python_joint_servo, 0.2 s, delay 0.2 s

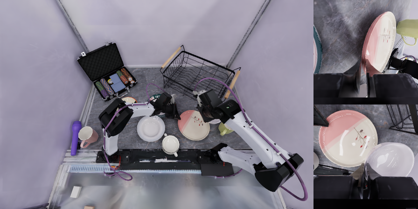R joints 30 61 59 -65 13 3, 193 -233 169, 45 0 -89, 37 -91 18, 6. L joints -48 113 65 2 25 -47, 240 -104 49, 9 -75 -66, -23 -66 72, 8. Camera -110 15 851, 49 3 -87, 1 -100 -3
right.servo_j([0.518, 1.063, 1.030, -1.127, 0.226, 0.057])
right.gripper.move(0.006)
left.servo_j([-0.833, 1.972, 1.134, 0.028, 0.441, -0.824])
left.gripper.move(0.008)

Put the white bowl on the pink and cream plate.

right.gripper.move(0.000)
left.servo_j([-0.846, 2.083, 1.162, 0.100, 0.500, -0.779])
left.gripper.move(0.000)
